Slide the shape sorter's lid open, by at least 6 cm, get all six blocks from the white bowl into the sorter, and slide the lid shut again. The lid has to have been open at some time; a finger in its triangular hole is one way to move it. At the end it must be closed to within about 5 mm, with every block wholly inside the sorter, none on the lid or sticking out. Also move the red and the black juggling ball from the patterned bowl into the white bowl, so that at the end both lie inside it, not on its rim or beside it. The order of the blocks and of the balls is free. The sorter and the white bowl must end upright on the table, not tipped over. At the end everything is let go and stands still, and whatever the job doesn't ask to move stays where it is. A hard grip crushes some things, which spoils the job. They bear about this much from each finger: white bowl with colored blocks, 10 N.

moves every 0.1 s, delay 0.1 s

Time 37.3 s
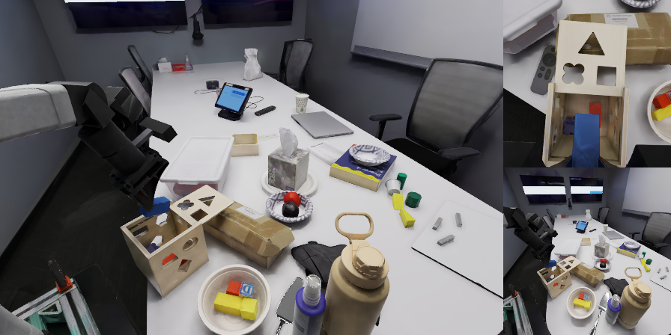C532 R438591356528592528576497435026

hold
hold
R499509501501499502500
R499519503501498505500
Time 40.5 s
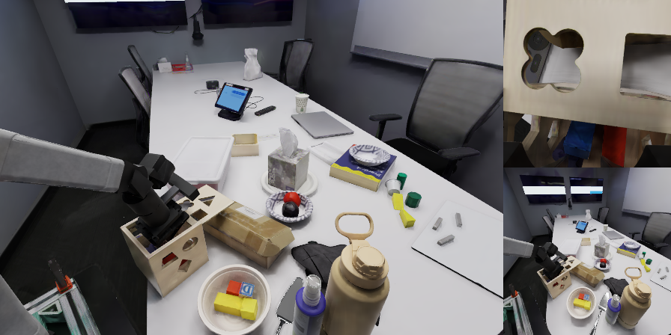C532 R436626359511594532577512437037

R502457503
R501441502
R508434495500506499500
R514437486497511499500
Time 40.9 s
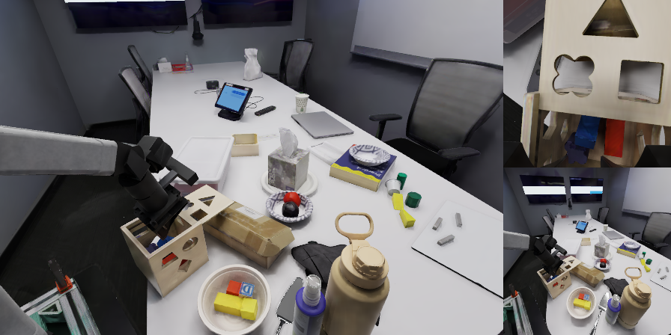C532 R438614362512593534577513437037

R529459471491526500500
R541479460486539501500
R549496453484549501500
R552504454483553500500
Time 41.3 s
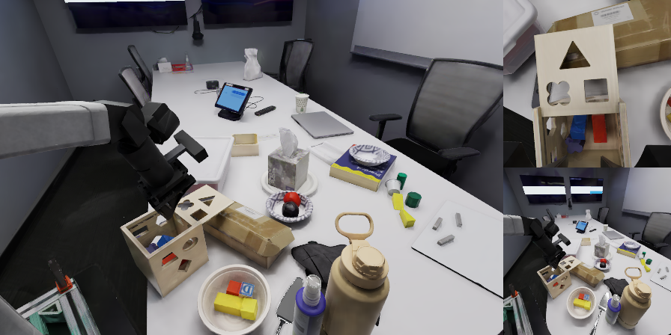C532 R450597356522594526554511416037

R554514457484550499500
R556521459485547499500
R555528462488541498500
R553533466490536497500
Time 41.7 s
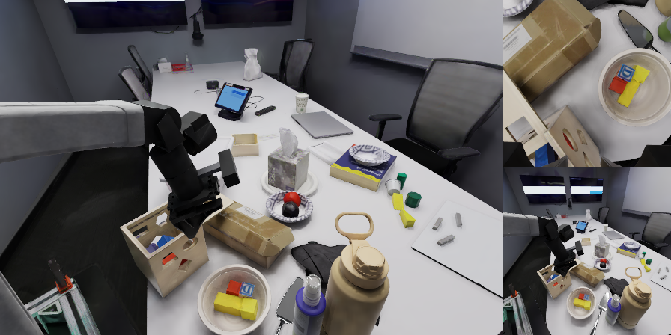C532 R468603343526596499508497400037

R543530474492529496500
R537527482494523496500
R528519490497516495500
R521513495498511495500
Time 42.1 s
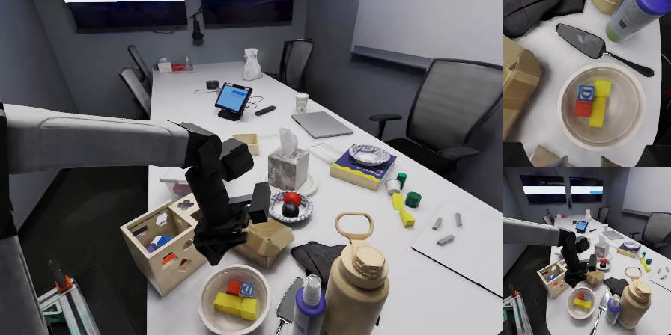C532 R478611335524596484483488402037

R515506500500507495500
R511504500500505496500
R509504500499504497500
R508504500499503497500
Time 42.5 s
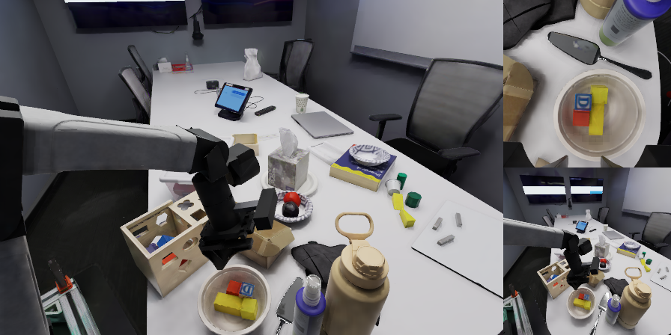C532 R480612335525595484479489403037

R508504500499503497500
R507503500499502497500
R506503500
R504502500
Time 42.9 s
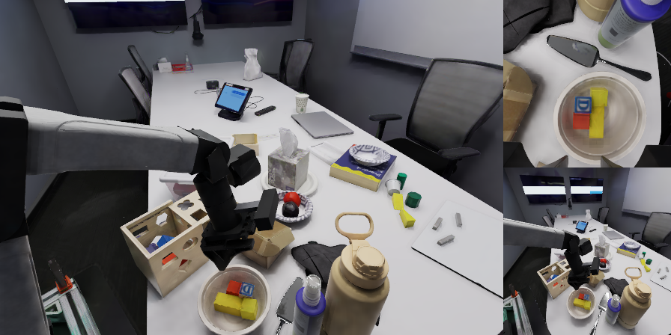C532 R481613335526595482477488403037

R502501500
hold
hold
hold
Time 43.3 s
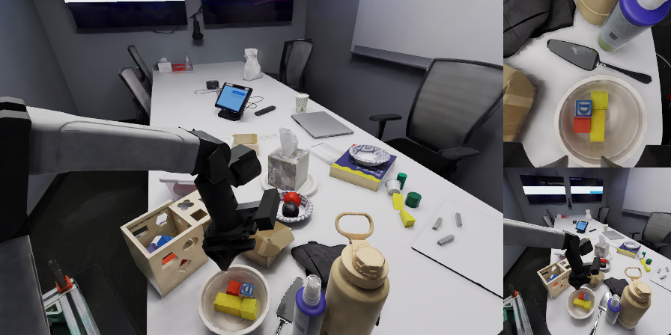C532 R482613335527594482477488403037

hold
R505508498500501501508
R510515496500501501508
R518527494
R523535493501500500500
R516539494
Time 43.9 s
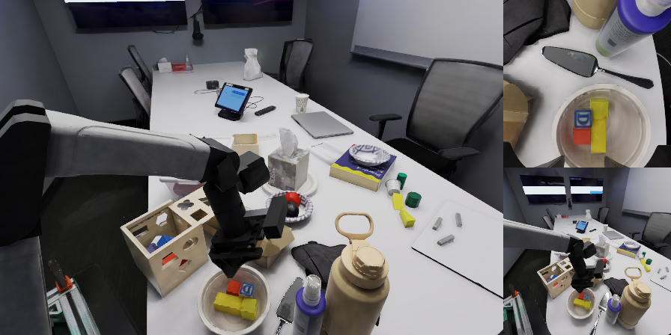C532 R487618334527594481473489404045

R507539496
R500533500501496501500
R499528502501496500500
R498522503501497500500
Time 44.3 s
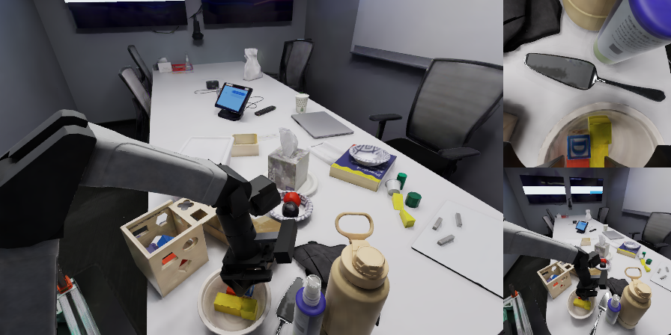C532 R490630331527594480472488405045

R497519502501497501500
R496513501501497501500
R495509501501497501500
R494506500500497502500
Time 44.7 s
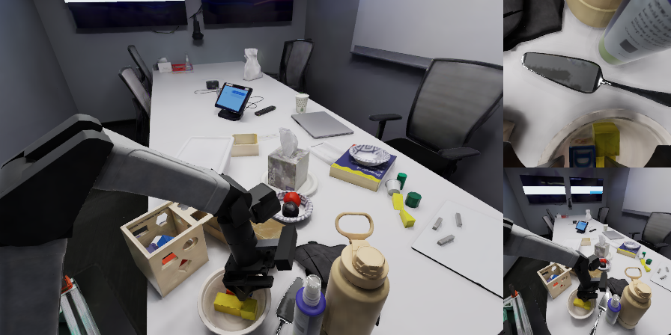C532 R491634332528594481472489405045

R494504500500497502500
R493504500500497502500
R493504500500497503500
R493503499500498503500
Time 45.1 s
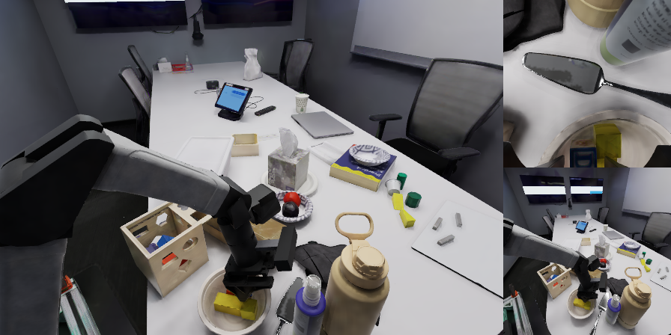C532 R491634332528594481472489404045

R495502500
R496502500
R497501500
R498500500
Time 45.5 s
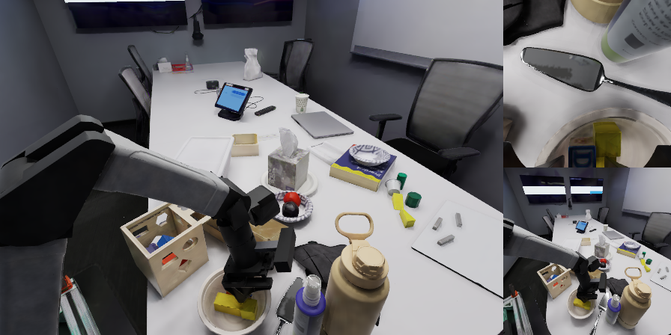C532 R490634332527595482474489404045

R498500499
R498500499
hold
hold
hold
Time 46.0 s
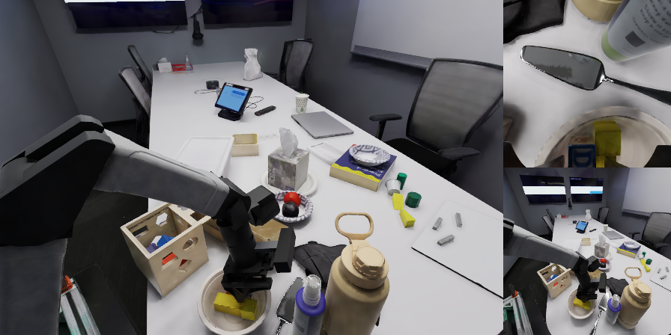C532 R490634332526595482474489404045

hold
hold
hold
R500500500500500499475
R500500500500500499475
